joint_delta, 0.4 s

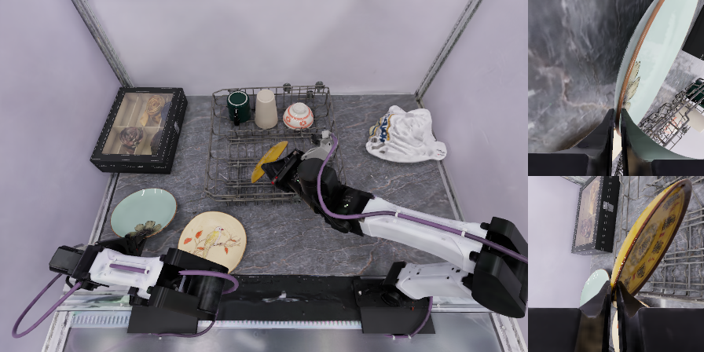R joints 54 76 48 10 23 63, 273 24 232, 82 50 -28, 9 -60 -80, 5. L joints 78 43 20 -48 36 -29, 137 392 66, 63 13 -76, 75 13 65, 5. Camera -109 15 853, 49 3 -87, 1 -100 -3

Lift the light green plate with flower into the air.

R560554376741691698495 L500500500500500500495
